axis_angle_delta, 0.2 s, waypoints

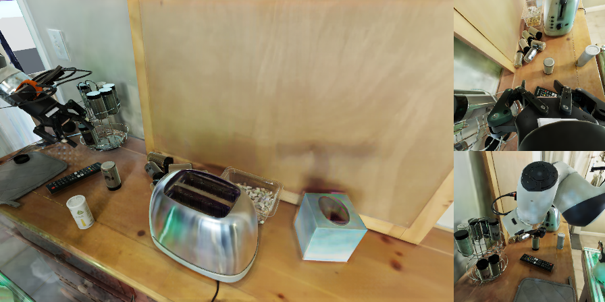R 417 98 153, 31 -58 -75, -95 -19 -24, 74. Camera 81 -555 536, 74 34 -57, 45 -89 5

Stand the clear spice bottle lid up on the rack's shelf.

position: -2.8 -2.6 -1.3; rotation: -0.81 0.07 0.58 15.3; gripper: 7.5
